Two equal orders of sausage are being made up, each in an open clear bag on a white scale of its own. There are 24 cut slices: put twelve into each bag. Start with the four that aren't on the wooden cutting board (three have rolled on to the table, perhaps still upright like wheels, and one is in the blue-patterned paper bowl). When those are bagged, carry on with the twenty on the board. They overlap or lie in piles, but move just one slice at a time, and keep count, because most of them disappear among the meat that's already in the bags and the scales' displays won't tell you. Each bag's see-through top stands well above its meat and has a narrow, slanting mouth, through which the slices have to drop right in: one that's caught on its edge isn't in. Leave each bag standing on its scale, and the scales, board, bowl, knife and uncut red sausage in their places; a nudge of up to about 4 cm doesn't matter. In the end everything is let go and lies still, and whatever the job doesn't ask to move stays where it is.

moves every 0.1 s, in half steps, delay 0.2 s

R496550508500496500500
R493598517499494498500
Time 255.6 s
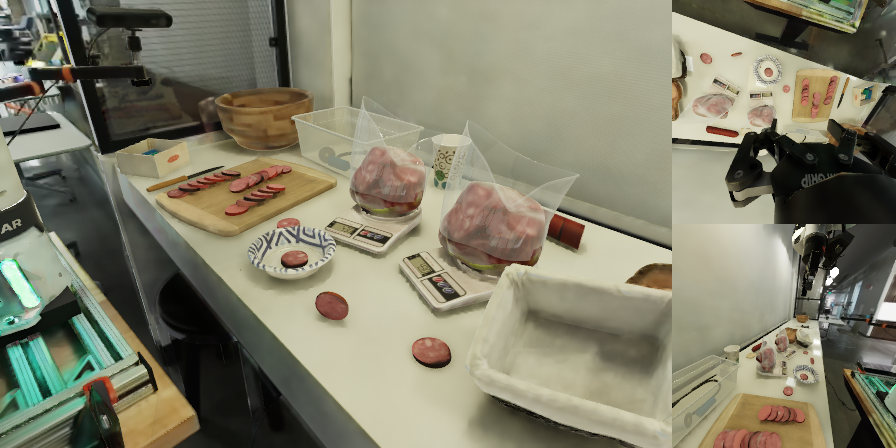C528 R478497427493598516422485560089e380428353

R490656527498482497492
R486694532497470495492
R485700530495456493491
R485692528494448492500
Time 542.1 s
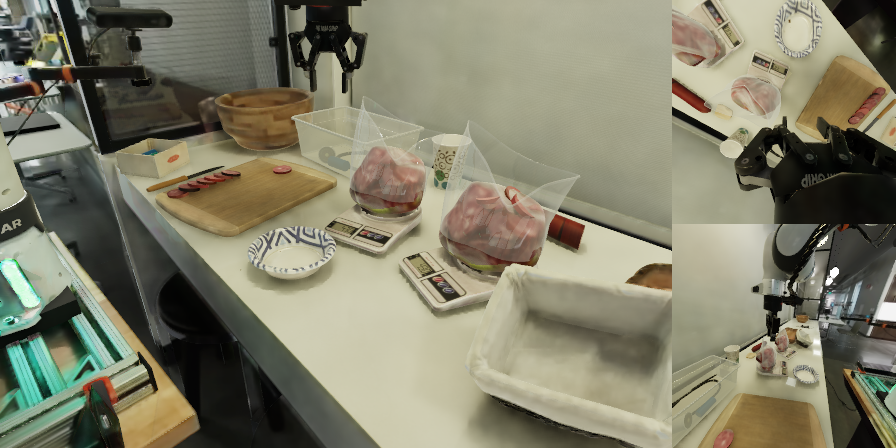C528 R491544456499600504403498525058e407431385

R415620594507512495506
R425622609507512495506
R440618626508512497508
R449614639508512497500
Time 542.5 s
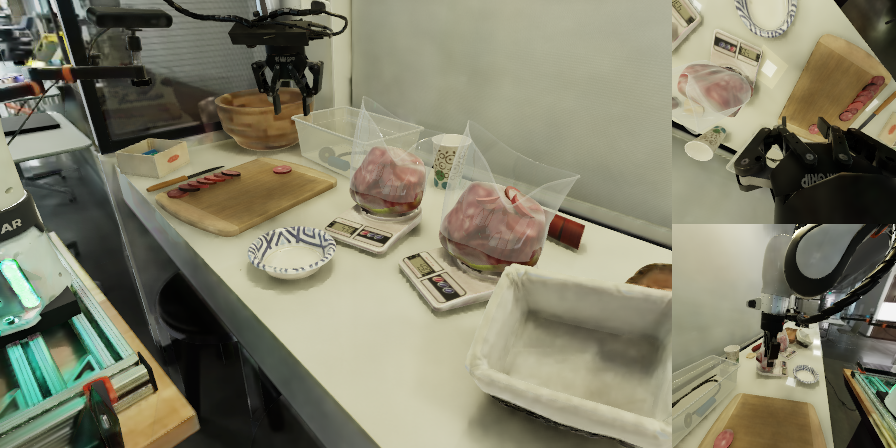C528 R473559469502600509404500527062e404432388

R461610650506512498500
R474606661506512498500
R487604661506510498500
R494606658504510499500
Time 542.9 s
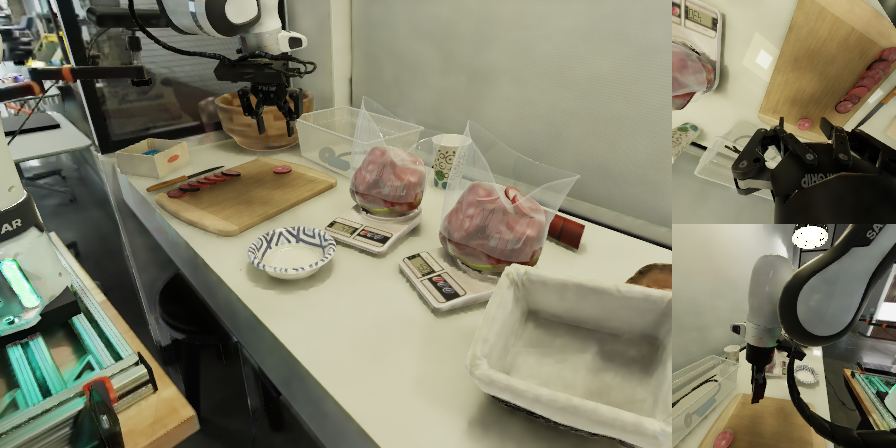C528 R462574486505599514405500530067e408438402

R503600623503508500500
R510592591500508500500
R518560546500508500500
R521528512499506498500
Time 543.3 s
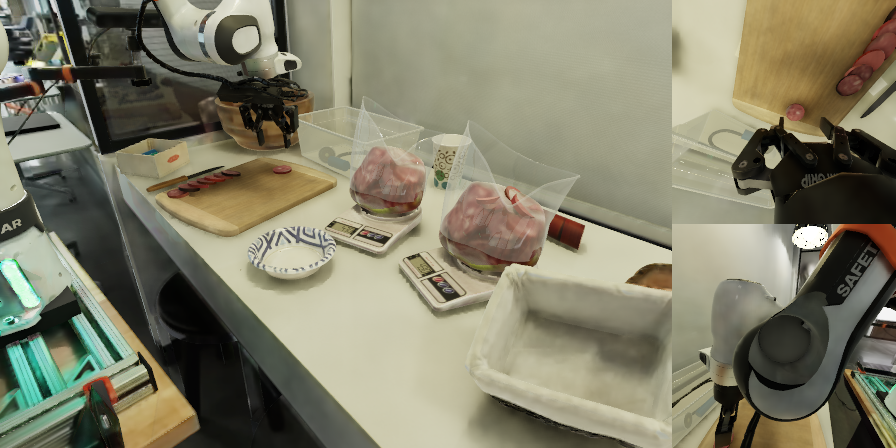C528 R459586505505598517405500532067e411448416

R518508502
R516500501
R511500502
R510500503
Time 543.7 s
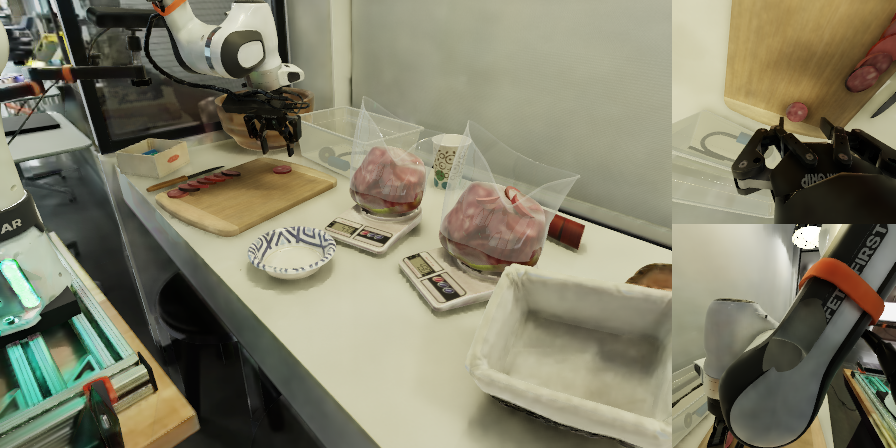C528 R460591507506598517405500533067e413452420

R510500503
R510500503
R507502503
R504502502
R500504503
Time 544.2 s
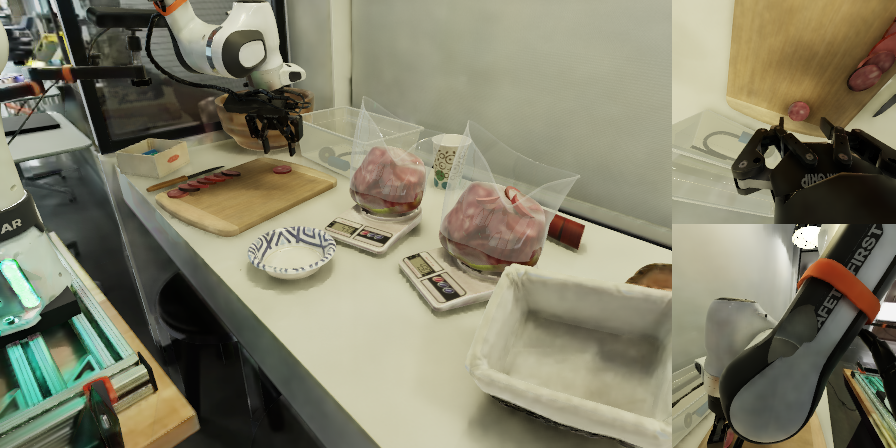C528 R461591507506598518406500533067e413452420

R497506502
R496506501
R500506500
R502506499
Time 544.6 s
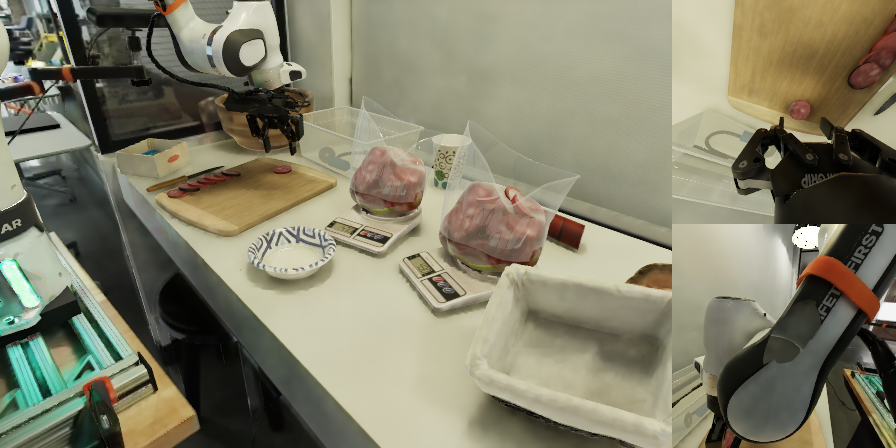C528 R461590508507598517406500534067e413452420

R504504499
R503504500
hold
hold
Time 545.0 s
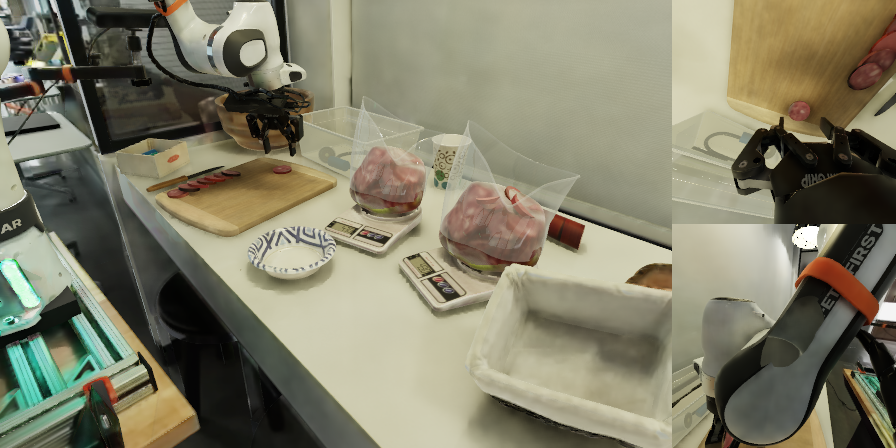C528 R461591507506598516406500535067e413453420

hold
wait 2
R500518503500508500500
R500534507500514500500
R501544512500518500500
